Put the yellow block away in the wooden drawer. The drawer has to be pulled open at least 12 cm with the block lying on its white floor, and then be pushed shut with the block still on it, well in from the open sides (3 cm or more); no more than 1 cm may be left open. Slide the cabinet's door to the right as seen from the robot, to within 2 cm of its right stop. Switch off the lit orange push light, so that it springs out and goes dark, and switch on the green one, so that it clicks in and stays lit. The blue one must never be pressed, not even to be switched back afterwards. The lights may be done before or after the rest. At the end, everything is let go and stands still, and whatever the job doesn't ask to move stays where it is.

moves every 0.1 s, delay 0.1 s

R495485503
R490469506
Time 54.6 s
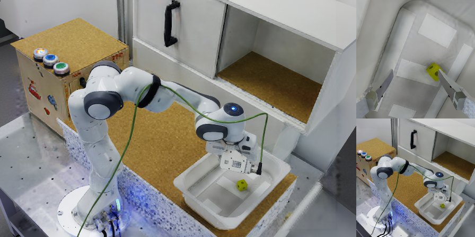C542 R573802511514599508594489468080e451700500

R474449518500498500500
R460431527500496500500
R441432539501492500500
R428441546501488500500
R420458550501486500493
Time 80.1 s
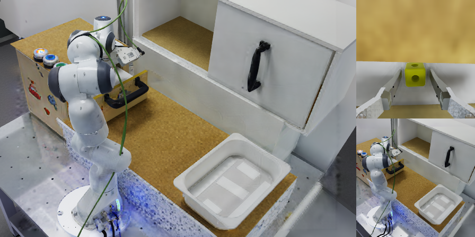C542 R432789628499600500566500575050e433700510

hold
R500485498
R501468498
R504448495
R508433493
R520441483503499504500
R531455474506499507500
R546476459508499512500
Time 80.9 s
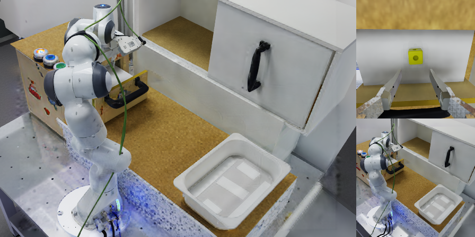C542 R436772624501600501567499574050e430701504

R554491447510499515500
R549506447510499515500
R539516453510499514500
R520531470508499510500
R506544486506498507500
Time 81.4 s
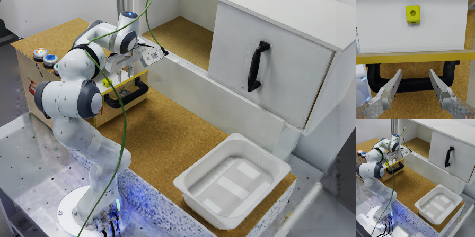C542 R457770607489599509568500573050e426703488

R491541502504498505500
R481534513503498504500
R469518524503497504500
R460507534503497504500
R449502545502498505500
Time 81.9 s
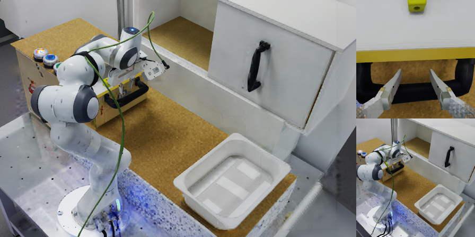C542 R456782605489599512567498574050e424705485

R442501553501500505500
R435501560500500507500
R429501565500500508500
R429501565499500509500
R432501563499500509500
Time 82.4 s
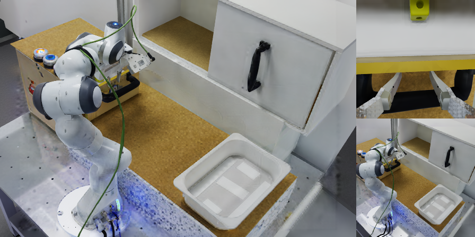C542 R440782618492599514567495574050e425703492

R444501553499500509500
R457501544499500508500
R467501535499500506500
R473501531499500505500
R480501525499500504500
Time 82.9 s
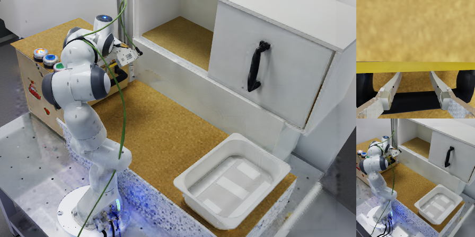C542 R425782630488598514566498575050e430700503

R484501522500500504500
R488501519500501504500
R489501517500501503500
R490501516500501503500
R490501516500500503500
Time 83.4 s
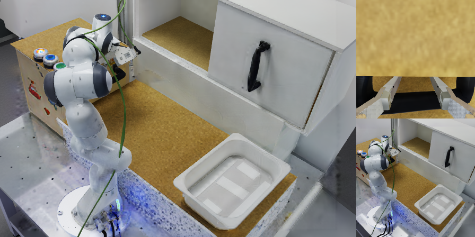C542 R423782632487598514567498575050e431700506

R490501515499500503500
R493503511499500503500
R497504507
R499503504
R497501502
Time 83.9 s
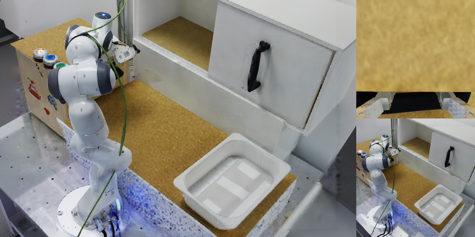C542 R422782636485598514567500574050e433700509

R496499500
R495498499
R495498499
R495498499
R495498499
R495498499
R495498499
R495498499
R503487492
R511476485
R510456482500500501492
R508439478500499500492
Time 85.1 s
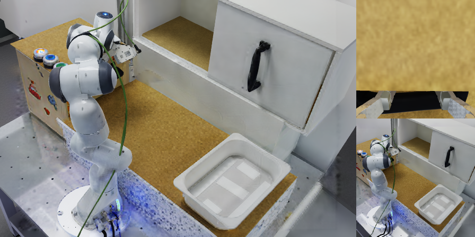C542 R423781637484598514567500574048e434700510

R501428472500499500485
R495423469500499499485
R484438463500500499485
R473452462500500499488
R469468460499500500493
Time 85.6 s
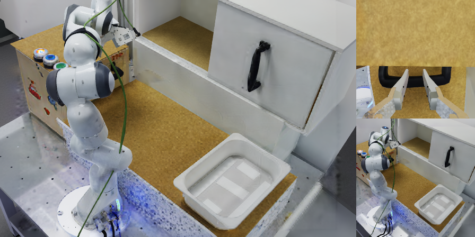C542 R420757634484598514567500575023e432700505

R466480458499500500491
R465486458499500500493
R464489457
R476493463
R476493463499501500495
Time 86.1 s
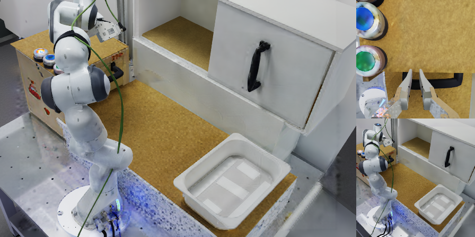C542 R405749626484598515566500575013e430701499

R475493462499501500495
R470492460
R478494464
R477496464499501499495
R478499464499501499495
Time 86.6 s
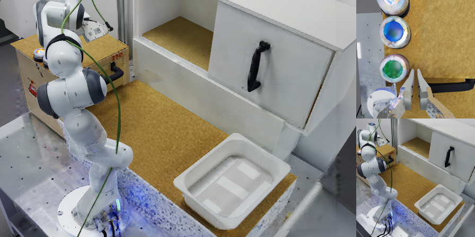C542 R393745619484598515566500575003e428702494

R483501468
R490509472
R497516476
R503517479
R507520481
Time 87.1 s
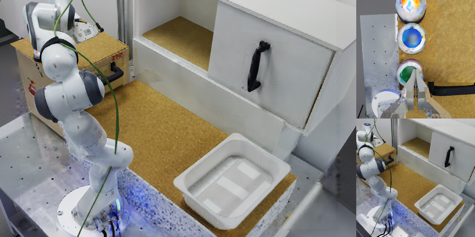C542 R384745615484598514566500575000e427702492

R508520483
R508517484
R508516484
R508516484
R508513484
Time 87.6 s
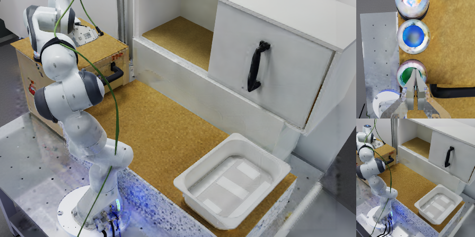C542 R384750614483598512566502575000e426703491

R509514484
R509515484
R509513484
R509514484
R509515485
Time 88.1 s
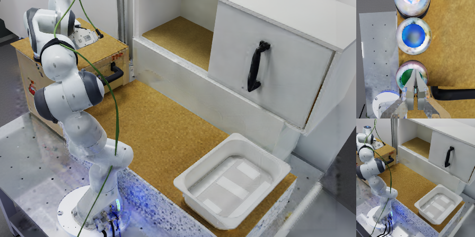C542 R384752614483598512566502575000e426703491

R510513485
R510511485
R510508484
R510507484
R510507484
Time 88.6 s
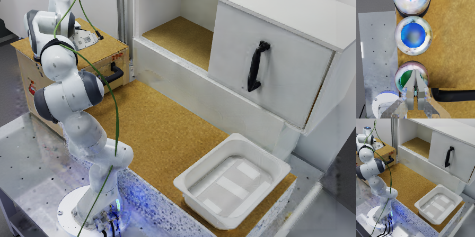C542 R384754614483598512566502575000e426703491

R511507485
R511507487
R510507489
R509507491
R508507492
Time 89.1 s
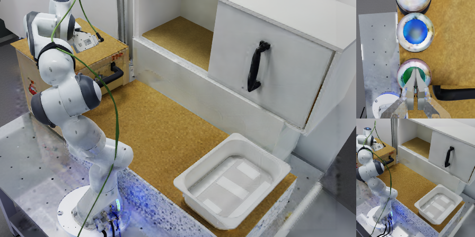C542 R384754612483597514567501574000e425704487

R507507493
R507507493
R506507494
R506507494
R506507494
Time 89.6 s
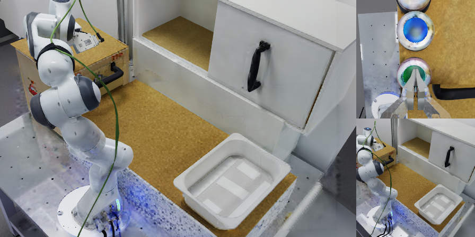C542 R385754612483597515567501574000e424704486

R505507494
R504506495
R503505496
R502503497
R501503498
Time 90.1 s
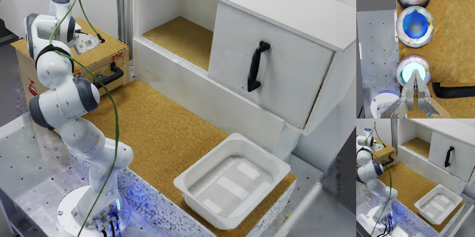C542 R386755611484598515567500574000e424705485

R501503498
R501503498
R501503498
R501503498
R501503498
R501503498
R501503498
R501503498
R500488498
R500473499
R491464506500500501500
R482455517502500502500
R470459529505500504500
R461468537505500505500
